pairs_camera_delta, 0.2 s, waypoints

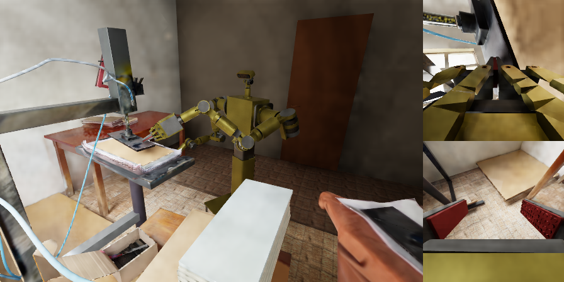R -440 263 1831, -65 75 -13, -51 -30 81, 83. L -342 -7 1060, -87 49 3, 46 80 38, 0. Base. Camera 774, 0 -94 -34

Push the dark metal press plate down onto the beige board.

R: position x=+0 y=+0 z=+0 | L: position x=+0 y=+19 z=+7 | base forward=+0 left=+0 turn_left=+0.0
